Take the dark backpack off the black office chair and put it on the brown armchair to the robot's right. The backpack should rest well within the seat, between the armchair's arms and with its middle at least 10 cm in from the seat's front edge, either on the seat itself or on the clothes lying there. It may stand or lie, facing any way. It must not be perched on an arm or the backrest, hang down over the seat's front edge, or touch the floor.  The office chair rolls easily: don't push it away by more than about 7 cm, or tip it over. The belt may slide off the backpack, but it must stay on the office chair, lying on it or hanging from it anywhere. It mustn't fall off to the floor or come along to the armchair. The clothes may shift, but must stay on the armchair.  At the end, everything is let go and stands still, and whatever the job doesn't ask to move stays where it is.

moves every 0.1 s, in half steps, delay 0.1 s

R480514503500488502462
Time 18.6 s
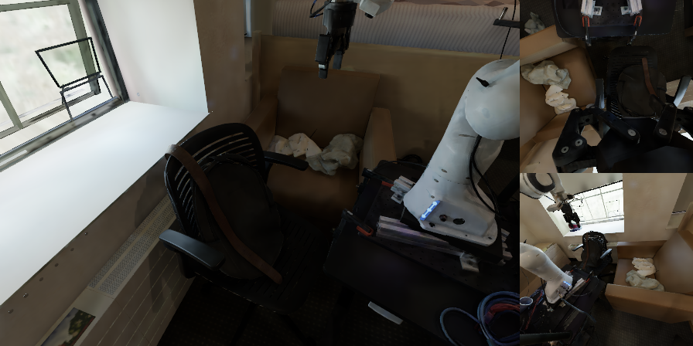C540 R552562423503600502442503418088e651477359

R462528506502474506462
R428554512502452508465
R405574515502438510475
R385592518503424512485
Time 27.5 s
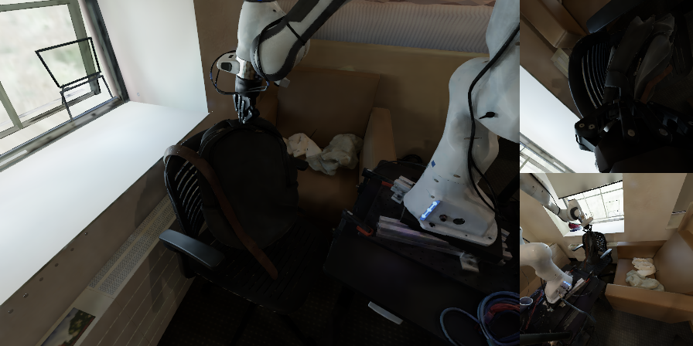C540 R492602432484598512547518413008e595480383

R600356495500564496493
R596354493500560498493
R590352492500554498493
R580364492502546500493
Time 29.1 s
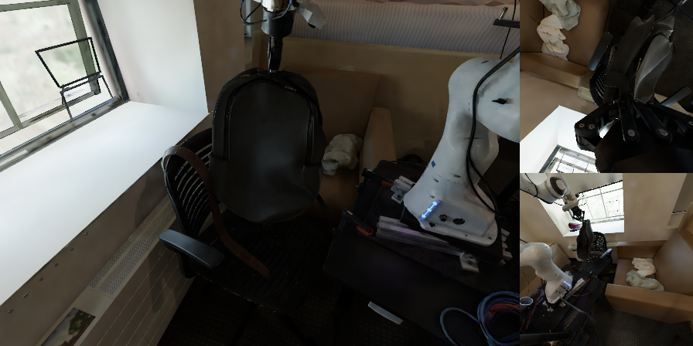C540 R513565431494598517498517401008e627472381

hold
hold
R498506500
R498506500
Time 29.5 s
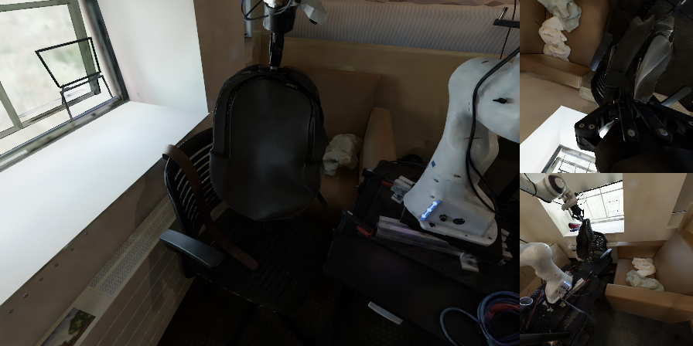C540 R514563431494598518497518402008e629472381

R498506500
R498506500
R498506500
R498506500
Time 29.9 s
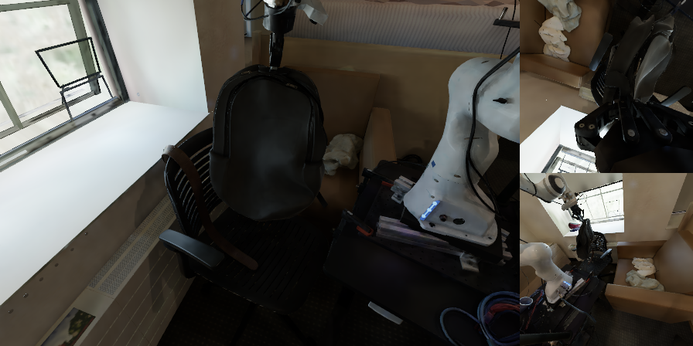C540 R514563431494598518497518402008e629472381

R498506500
R498504500
hold
hold
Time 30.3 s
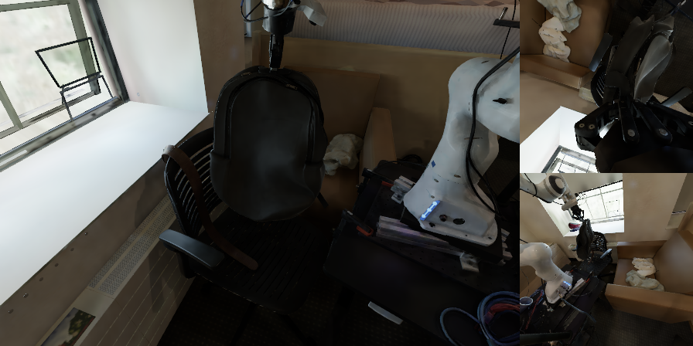C540 R514564431495598518497518402008e628472381

hold
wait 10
R510476501
R518454503500504500493
R534412506500510500493
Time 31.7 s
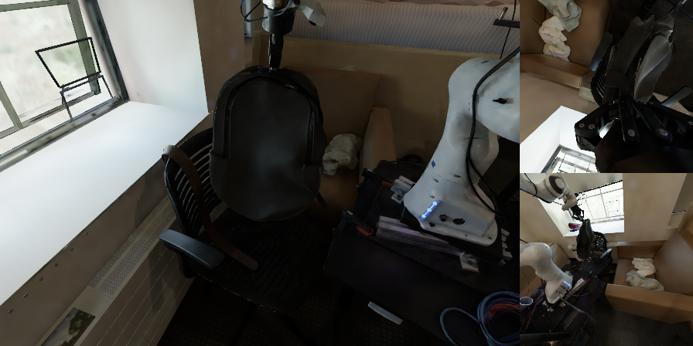C540 R514563431494598518497518402008e629472381

R552378507500514500493
R567356515500518500493
R577346524500520500493
R584360546500524500493
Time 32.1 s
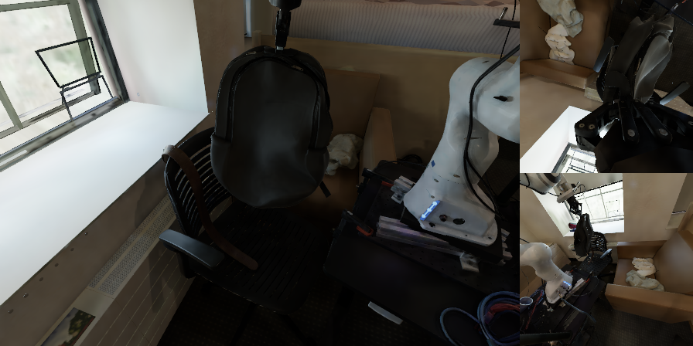C540 R518551433494598519491518402008e634472380

R587376564498526498493
R589408592498528498493
R588432610498530496493
R589462632498532496493
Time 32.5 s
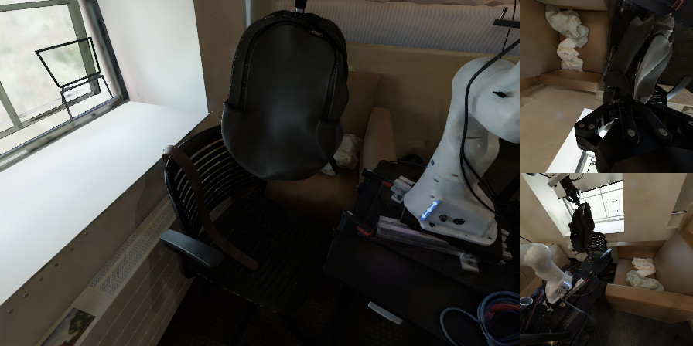C540 R530532441495598519479518404008e642473378

R589480642498530496493
R588496650498528494493
R584508654498526494493
R576520656498524494493
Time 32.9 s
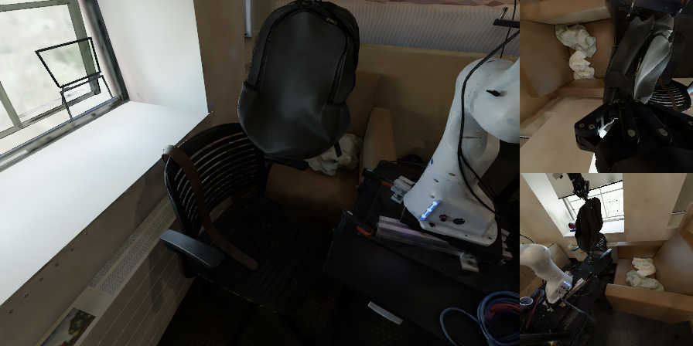C540 R546527464498598520460517410008e642473379

R570528659498522494493
R566534663500520496493
R562538663498520496493
R560542661498520498493
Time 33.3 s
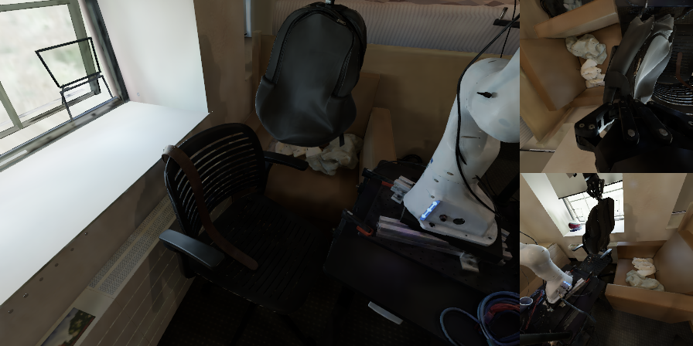C540 R560531486503598520448518417008e636473383

R558544659498518500493
R552554656498516500493
R550564650498516498493
R543586634498512498493
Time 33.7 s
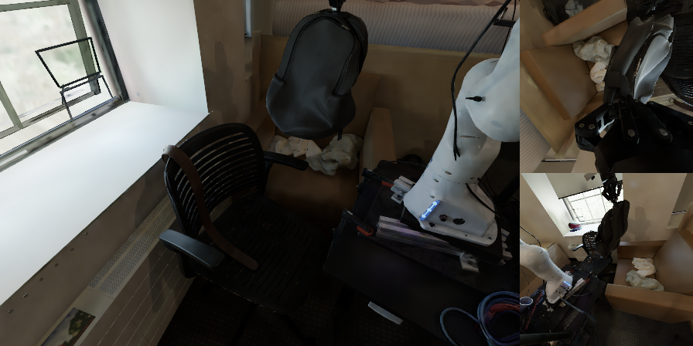C540 R571539508504598519439517423008e625474390

R538604622500510496493
R529626601500506496493
R524638585
R515650563498502498493
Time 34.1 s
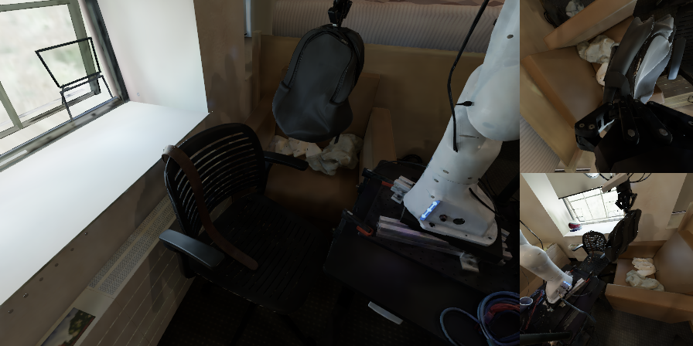C540 R578552522506598518434518427008e614477397

R512658543
R507662526
R503664514
R502658508
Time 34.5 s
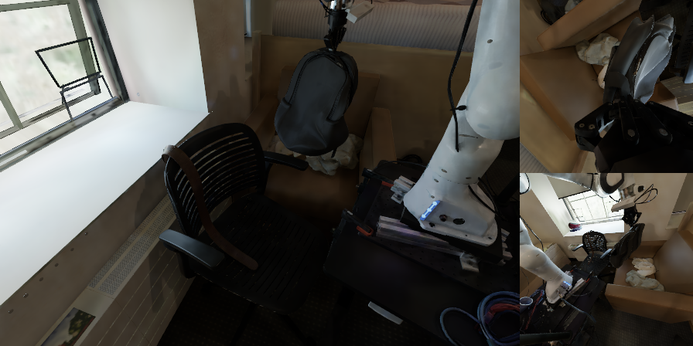C540 R580575530508598518433519428008e604482406

R504652506
R508636508
R513624511
R519602519
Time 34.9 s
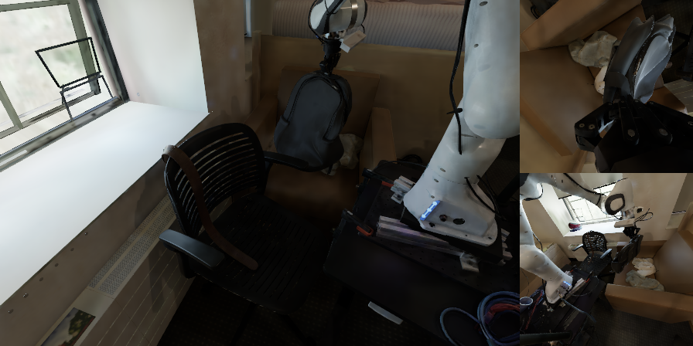C540 R580601531508598517433519428008e597489413

R523586525500498506493
R532568534500498508493
R536556542500498508493
R545544554499498510493
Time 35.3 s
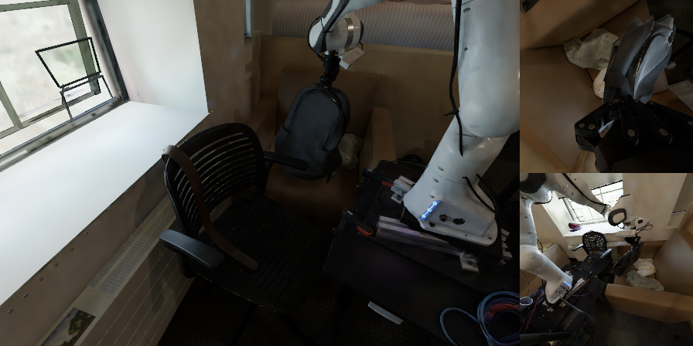C540 R582614533507598517433518428008e594494419

R547538562499498510493
R552534572499498512493
R554534575499496512493
R556536579499496512493
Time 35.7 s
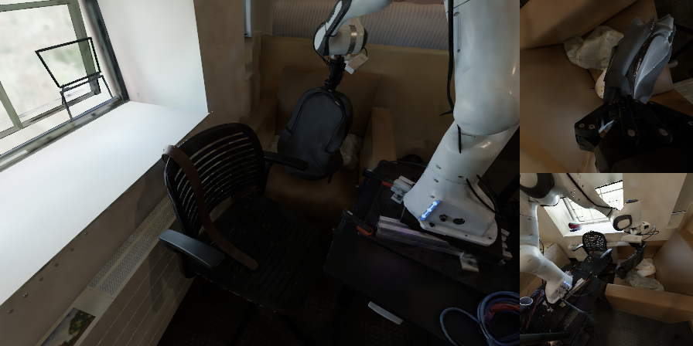C540 R590621540503599517432515428008e596500427

R558538579497496512493
R558542581497496514493
R565546591499496514493
R571552597501496514493
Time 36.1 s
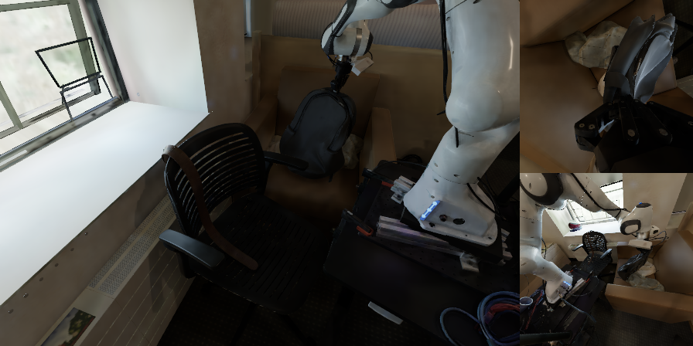C540 R598626549497599515432509427008e602506435

R575558598501496512492
R575564598503496512492
R573568598505494512492
R571572601507494512492
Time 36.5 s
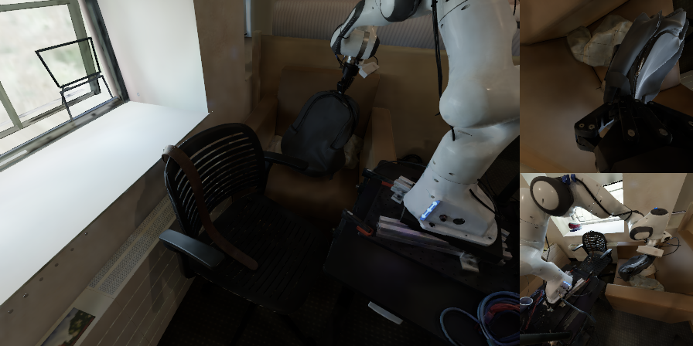C540 R606631557490599513431503427008e608514443

R571576601508494510492
R567578597510496509491
R563578595512496509491
R554576587514496509490
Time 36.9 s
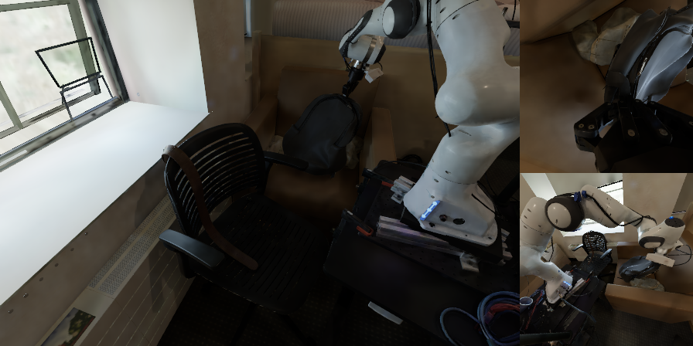C540 R616640568482597514432498427010e618528451

R548572582514496507490
R540566572514496507490
R533560562514496505490
R525548553514496503490
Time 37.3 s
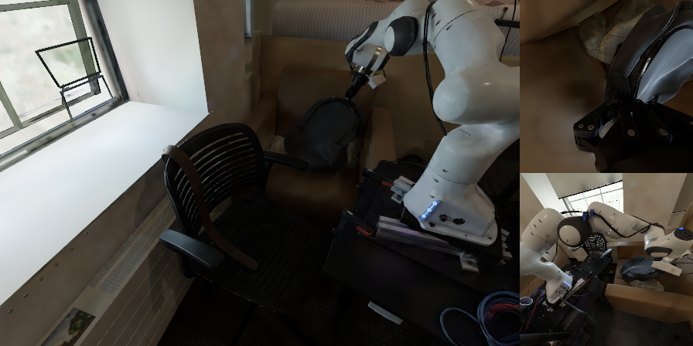C540 R622647575478596517432497427012e624540455

R518540543512496501490
R512530533510496499490
R507524528510494499490
R507520524508496500490
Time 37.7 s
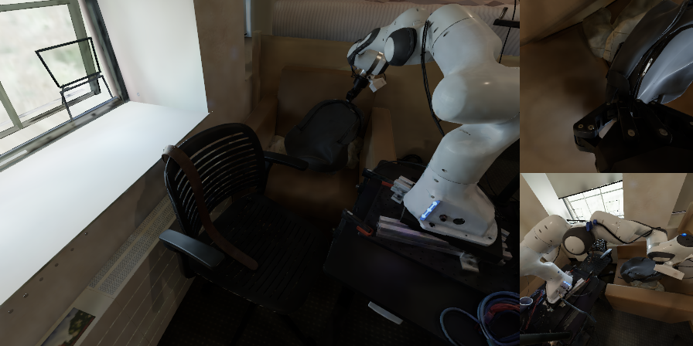C540 R624651579476595519432497427012e627547456

R507518522508496500490
R507518520508496500490
R507518518508496498490
R507516516506496498490
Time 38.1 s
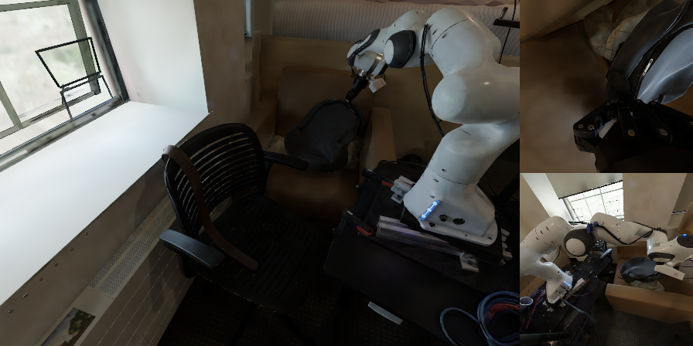C540 R624651580476595520432498427012e627548456

R505512512506496498490
R504510510
R504506506
R504502502
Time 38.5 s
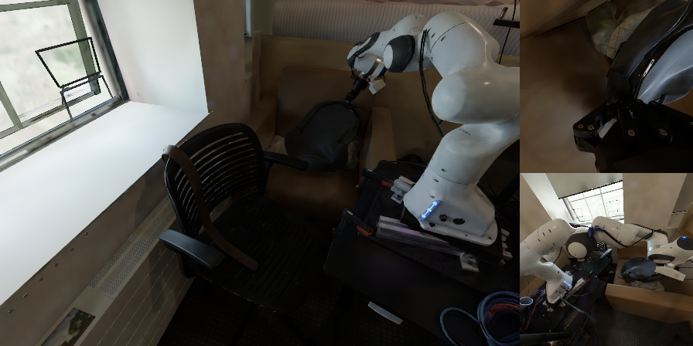C540 R625653581475594522433499426013e628552456

hold
R504498498
R504498498
R504498498
R502498498
R504498496
R504498496
R504498496
R504498496
R504498496
R502498496498502500537
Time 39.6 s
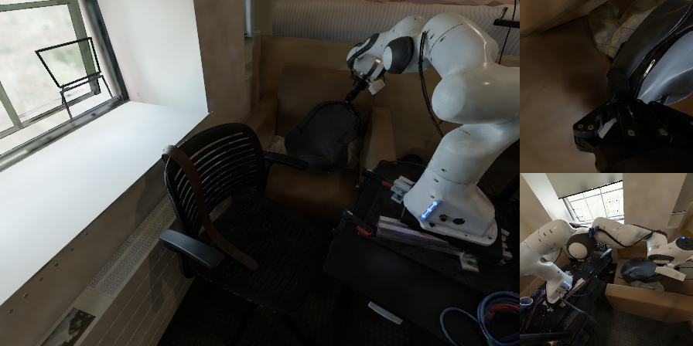C540 R625653582476594522434501425013e628553456

R502496496498502500537
R500496496498502500536
R487500487494500504527
R483490483494500506517
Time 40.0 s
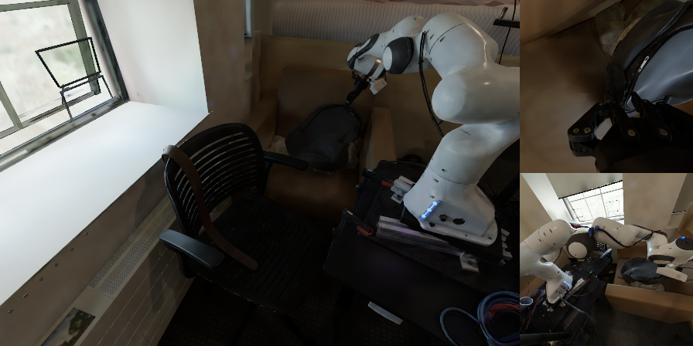C540 R628653583478594525433504426037e628552456

R487480479494500506508
R495456474494500506500
R499436472494500506500
R500412464494500506500
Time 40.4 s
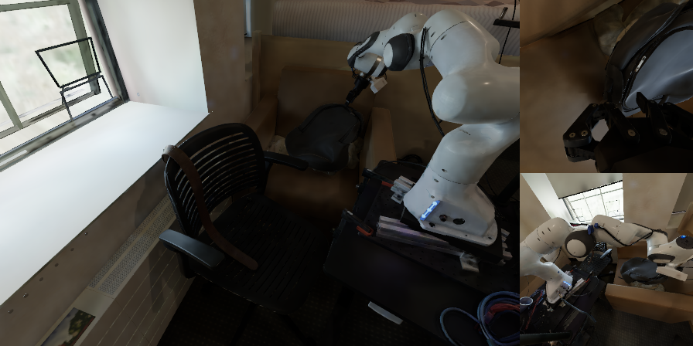C540 R628650582478595524433504425050e627549456

R500396456494500504500
R495384444494500504500
R493378436494500504500
R491388434492500504500
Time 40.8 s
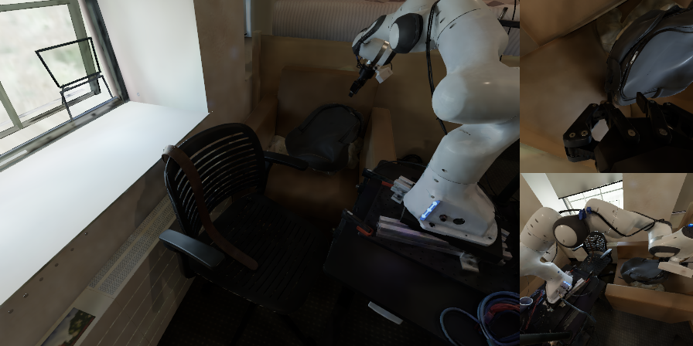C540 R629636581478594525433504426050e627535454

R493400434492500502500
R491428440492498502500
R491452446492498502500
R492476456492498502500
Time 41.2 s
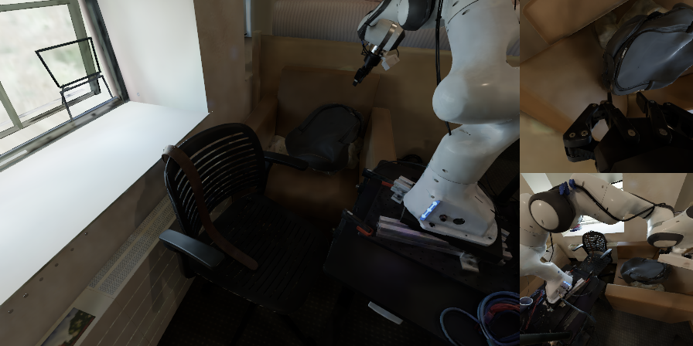C540 R629621576477594526432503426050e626521449

R492494466492498500500
R493500474492496500500
R493502478494496500500
R493502482494496500500
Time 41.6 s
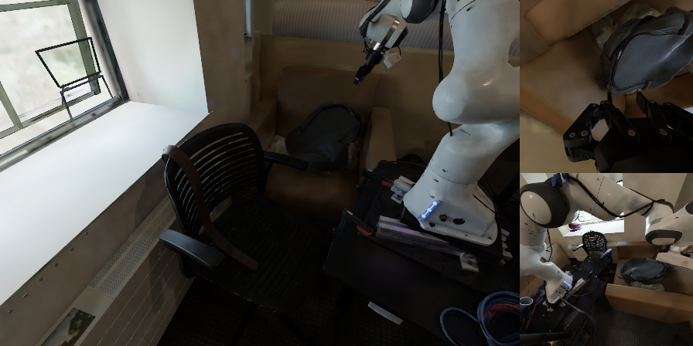C540 R629619573476594525432502426050e626517447

R493500484494498500500
R491498486
R494496492
R496496496
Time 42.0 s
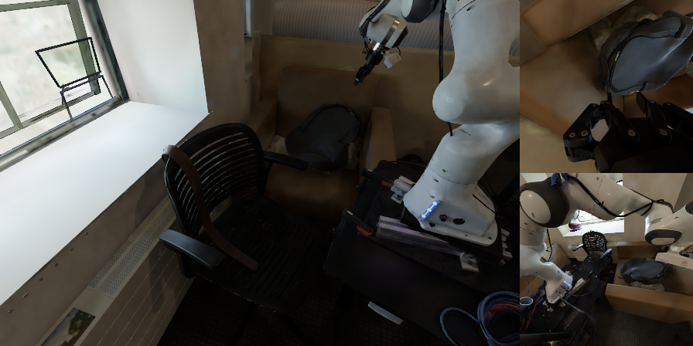C540 R629619572476594523433501426050e626517447

hold
hold
hold
hold
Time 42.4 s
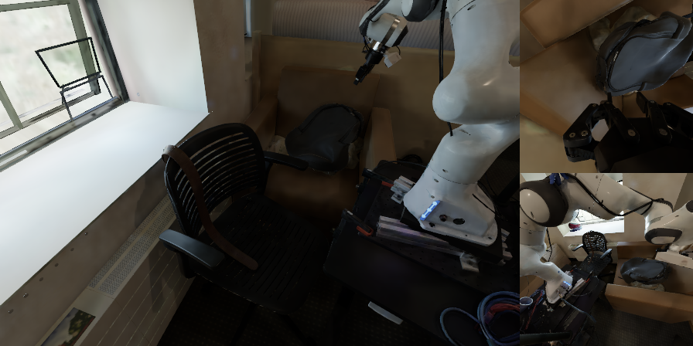C540 R628618571476595522434500425050e626516447

hold
hold
hold
hold
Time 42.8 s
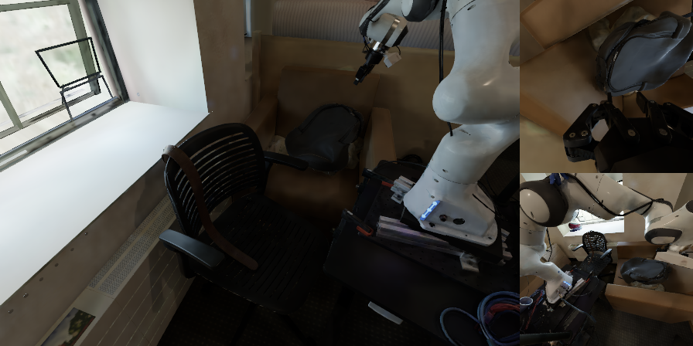C540 R628619571476595522433500426050e626516447

hold
hold
hold
hold
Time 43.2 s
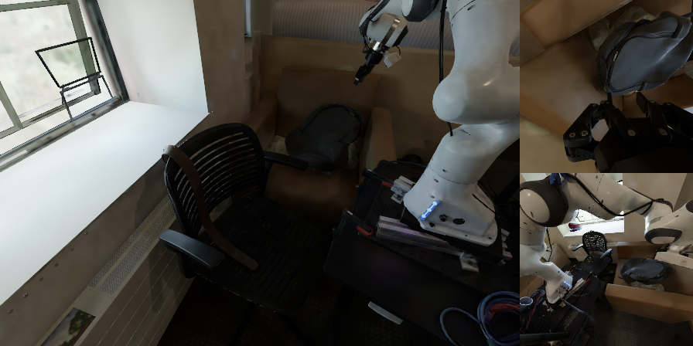C540 R628619571476595522433500426050e626516447

hold
hold
hold
hold
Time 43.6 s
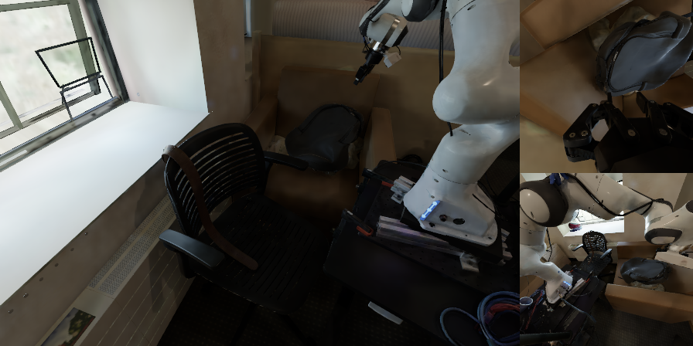C540 R628619571476595522433500426050e626516447

done
